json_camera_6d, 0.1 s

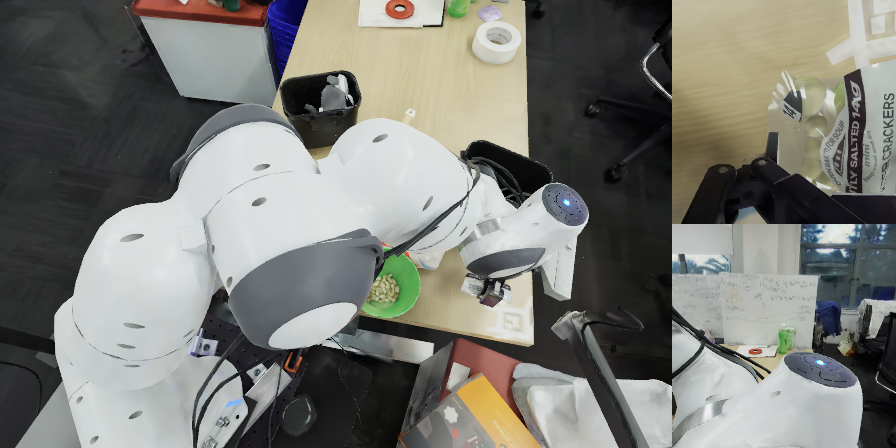R 323 120 851, 3 43 90, -35 85 -40, 84. Camera 885, -1 -44 -90
{"arm": {"position": [0.323, 0.120, 0.851], "rotation": [0.936, 0.305, -0.175, -0.351, 0.847, -0.398], "gripper": 0.084}}

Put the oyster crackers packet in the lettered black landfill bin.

{"arm": {"position": [0.278, 0.073, 0.798], "rotation": [0.926, 0.336, -0.171, -0.377, 0.834, -0.403], "gripper": 0.084}}
